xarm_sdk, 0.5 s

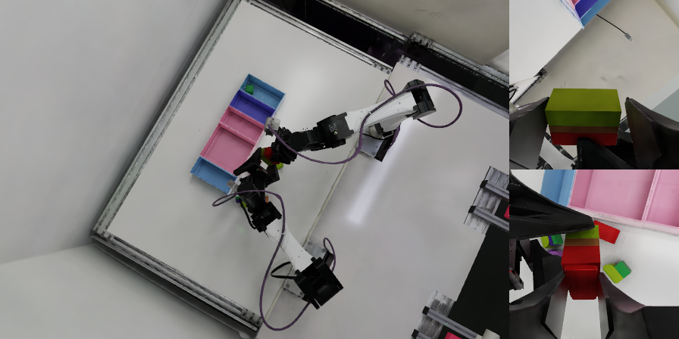R 306 10 218, 65 40 -65, 22 -91 -35, 31. L 330 31 190, 41 -77 -50, 74 -4 67, 79. Camera 276 203 1336, 6 -10 -99, -88 -48 0
right.set_servo_cartesian([306.0, 9.5, 218.4, -151.8, -42.9, -6.7])
right.set_gripper_position(298)
left.set_servo_cartesian([329.9, 30.7, 189.6, 126.3, 33.2, 50.0])
left.set_gripper_position(759)

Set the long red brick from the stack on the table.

right.set_servo_cartesian([306.1, 9.4, 218.4, -151.9, -43.0, -6.7])
right.set_gripper_position(188)
left.set_servo_cartesian([325.2, 27.8, 188.8, 124.8, 33.2, 46.9])
left.set_gripper_position(756)
